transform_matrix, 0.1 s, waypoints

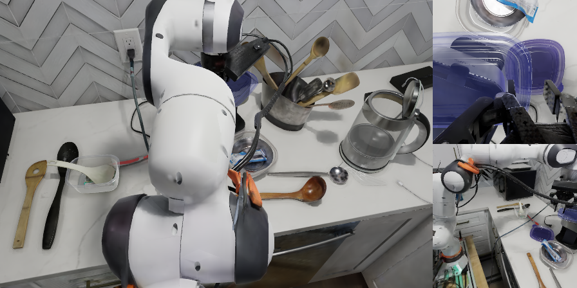R 603 -237 267, 0 1 -100, -57 82 0, 37. Camera -1 -39 865, 59 -20 -78, -31 -95 0
matrix: -0.819 -0.574 0.004 0.603 -0.574 0.819 0.007 -0.237 -0.007 0.004 -1.000 0.267; gripper: 0.037

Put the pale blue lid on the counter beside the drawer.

matrix: -0.818 -0.575 -0.001 0.604 -0.575 0.818 0.003 -0.240 -0.001 0.003 -1.000 0.267; gripper: 0.038
